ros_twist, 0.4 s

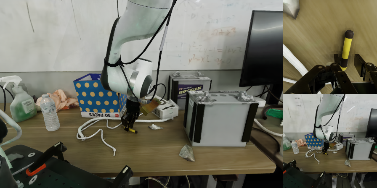R 534 88 22, -1 25 -97, -99 10 3, 33. Camera -3 -250 425, 84 42 -34, 44 -90 -1

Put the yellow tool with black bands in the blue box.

twist: {linear: {x: 0.002, y: 0.001, z: 0.001}, angular: {x: 0.00, y: -0.01, z: 0.01}}
gripper: {position: 0.032}
